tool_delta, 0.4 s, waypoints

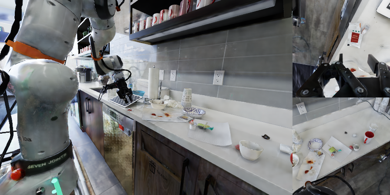R -118 215 842, 44 87 -23, 49 -2 87, 55. Camera 289, 1 21 98, 100 -3 0

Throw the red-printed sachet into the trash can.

R512504514502499498501
